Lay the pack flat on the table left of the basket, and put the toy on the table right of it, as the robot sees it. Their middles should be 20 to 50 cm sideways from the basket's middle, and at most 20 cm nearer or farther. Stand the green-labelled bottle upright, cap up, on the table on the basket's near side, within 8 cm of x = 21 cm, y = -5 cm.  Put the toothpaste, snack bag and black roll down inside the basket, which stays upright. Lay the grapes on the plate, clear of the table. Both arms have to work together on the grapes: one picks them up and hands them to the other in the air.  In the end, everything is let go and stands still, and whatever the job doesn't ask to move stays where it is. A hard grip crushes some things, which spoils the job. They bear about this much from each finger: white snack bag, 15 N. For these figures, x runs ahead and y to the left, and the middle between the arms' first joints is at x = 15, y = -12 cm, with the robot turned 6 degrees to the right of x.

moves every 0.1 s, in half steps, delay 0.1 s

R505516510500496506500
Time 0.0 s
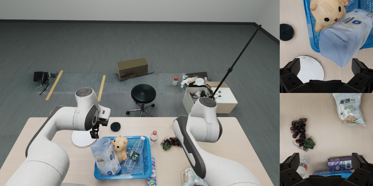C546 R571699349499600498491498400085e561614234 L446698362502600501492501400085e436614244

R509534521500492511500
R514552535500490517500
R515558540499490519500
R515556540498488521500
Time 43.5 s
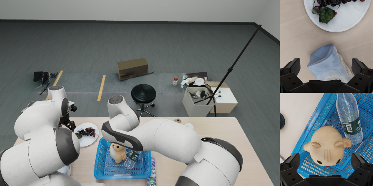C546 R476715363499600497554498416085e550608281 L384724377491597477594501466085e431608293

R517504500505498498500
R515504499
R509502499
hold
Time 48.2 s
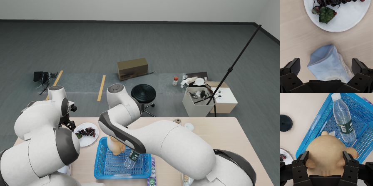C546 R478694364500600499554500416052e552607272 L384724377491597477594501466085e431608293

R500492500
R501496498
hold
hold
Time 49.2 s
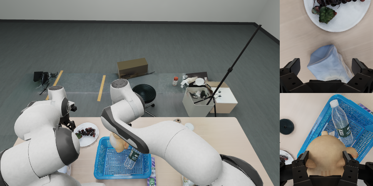C546 R485685365500600500554500416052e553607267 L384724377491597477594501466085e431608293

R559472508
R565488508
R567496509
R569502510
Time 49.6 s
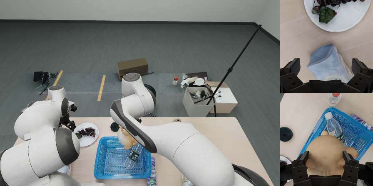C546 R499681367500600500554500416052e555607262 L384724377491597477594501466085e431608293

R567504511
R567502511
R567502509
R567502509
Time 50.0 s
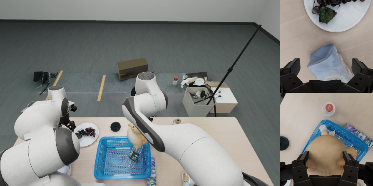C546 R513681370500600500554500416052e557607259 L384724377491597477594501466085e431608293

R568504511
R568504511
R568504511
R568502511
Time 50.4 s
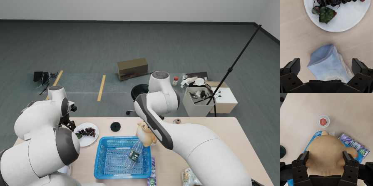C546 R528682372500600499554500416052e558607257 L384724377491597477594501466085e431608293

R568502511
R568502513 L519508507
R568504511 L535514516
R568504511 L555524525
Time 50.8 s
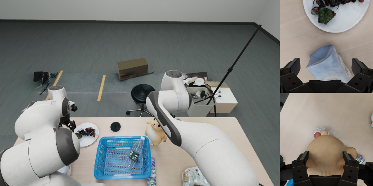C546 R542682374500600499554500416052e559607256 L387725378492597478594500466085e431608294

R568504511 L558526529
R568502513 L558526527
R568502513 L558524527
R568506513 L558524527
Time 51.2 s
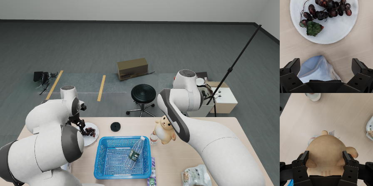C546 R557683376500600500554500416052e560607257 L399730383491597477594500466085e433609298

R567506515 L558526529
R561520515 L558526529
R557534513 L558524529
R535556509 L559524529
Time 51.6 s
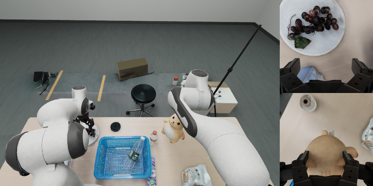C546 R570686379500600499554500416052e562606260 L412735389491597477594500466085e435610304

R518568505 L559524529
R503572503 L558526529
R501570503 L558526529
R501570503 L558524529
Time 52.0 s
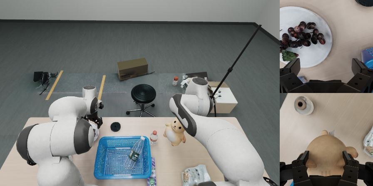C546 R572701379500600499554500416052e562606264 L424740395491597477594500466085e438613310

R501570503 L559524529
R499572502 L558526529
R499572504 L558528527
R499570502 L557530524
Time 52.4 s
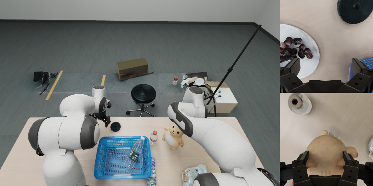C546 R572715379500600499554500416052e563606270 L437746400491597477594501466085e441616317

R501570503 L558532522
R501552503 L550534519
R501534503 L542532514
R501518503 L531526510
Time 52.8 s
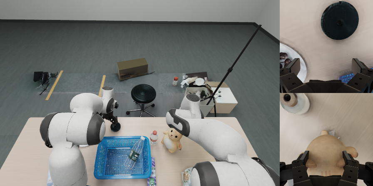C546 R572727379500600500554500416052e564606275 L447752404491597477594501466085e444619322

R499510502 L517512506
R499512502 L513510505
R499512502 L515512506
R500512500 L519518505
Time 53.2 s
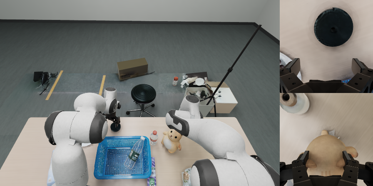C546 R572728379500600500554500416052e564607277 L451755405491597477594500466085e446621325

R502512501 L518516505
R501510503 L512510502
R501510503 L509508504
R499510502 L511510504
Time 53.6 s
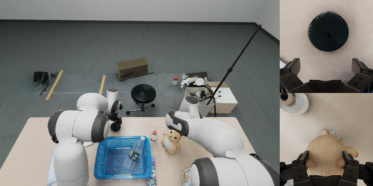C546 R572730379500600500554500416052e564607278 L453757406491597477594501466085e447623327

R500508500 L514512503
R500506500 L510506502
R500504500 L504502501
R500504500501500498533
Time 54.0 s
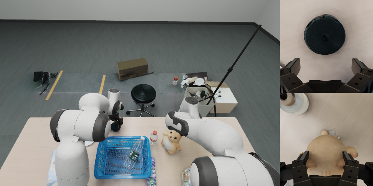C546 R572731379500600500554500416052e564607278 L455758406491597477594501466085e448623328

R500504500501500498533
R500504500500500500533
R499502502500500500524
R499500502500500500514
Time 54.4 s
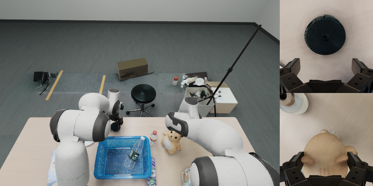C546 R572732379500600500554500416080e564607279 L455759406491597477594501466085e448623328

R499500502500500500505
hold
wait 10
R500470500 L500516500
R501440498 L498532499
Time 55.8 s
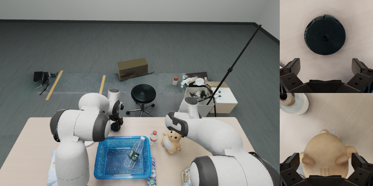C546 R572731379500600500554500416085e564607278 L455759406491597477594501466085e448624328

R501444496 L499530502
R498452482500510500500 L499530502
R497456473500518500500 L499532502
R497452475500514500500 L497534501
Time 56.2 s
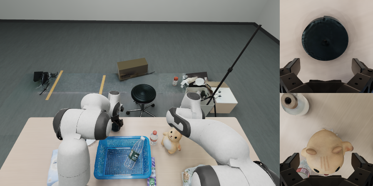C546 R572719378500600500548500412085e563606270 L455766406491597477594501466085e448627332

R497454464500520500500 L499536502
R496472455499530502500 L500528504
R497470445500534500500 L505524510
R496464443500536500500 L506520517
